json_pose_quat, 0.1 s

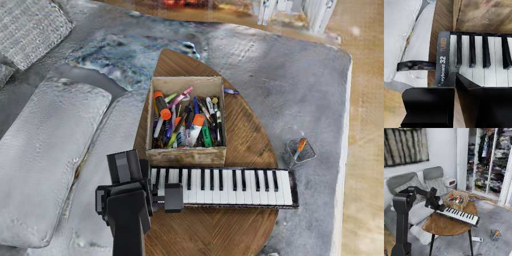R 446 152 47, 48 7 -87, 16 -99 0, 0. Camera 152 -6 802, 55 8 -83, 13 -99 -1
{"arm": {"position": [0.446, 0.152, 0.047], "rotation": [0.018, -0.965, -0.079, -0.250], "gripper": 0.000}}

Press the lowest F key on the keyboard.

{"arm": {"position": [0.448, 0.131, 0.069], "rotation": [0.015, -0.966, -0.071, -0.247]}}
